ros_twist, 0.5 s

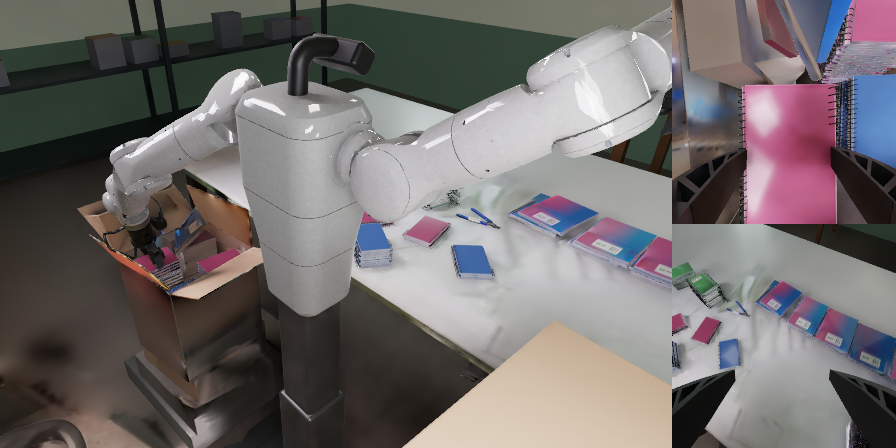R 459 -369 449, 50 31 -81, 52 -85 0, 89. L -88 680 -127, 18 14 -97, 3 -99 -14, 82. Camera -534 -645 779, 58 63 -52, 74 -68 0

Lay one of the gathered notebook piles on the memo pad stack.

right_twist: {linear: {x: 0.000, y: 0.000, z: 0.000}, angular: {x: 0.00, y: 0.00, z: 0.00}}
right_gripper: {position: 0.090}
left_twist: {linear: {x: 0.000, y: -0.001, z: -0.017}, angular: {x: 0.01, y: -0.01, z: 0.00}}
left_gripper: {position: 0.090}
